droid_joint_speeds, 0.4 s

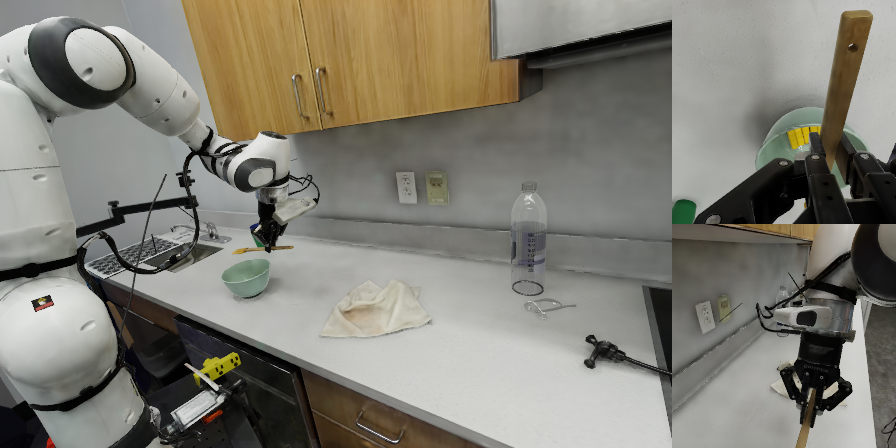R joints 14 7 18 -127 27 136 -96, 440 349 187, -12 34 -93, -95 -32 0, 15. Camera 137 -555 541, 49 81 -32, 81 -56 -17

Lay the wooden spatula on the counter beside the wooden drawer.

[-0.06, -0.03, -0.01, -0.04, 0.02, -0.02, -0.07, 1.00]
